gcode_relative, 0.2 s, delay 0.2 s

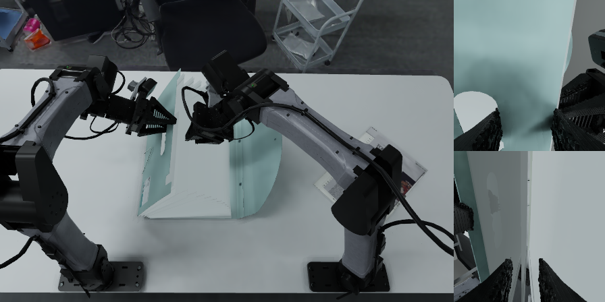R 298 82 199, -4 62 -78, 1 -78 -62, 25. L 336 145 196, -3 -88 -48, 1 -48 88, 42. Camera -33 15 809, 44 -2 -90, 0 -100 2

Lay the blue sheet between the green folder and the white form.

T1 G91 G1 X2.1 Y9.2 Z-11.4 A0.9 B-0.1 C-0.1 S25.8
T2 G91 G1 X0.0 Y0.0 Z0.0 A0.0 B0.0 C0.0 S0.0
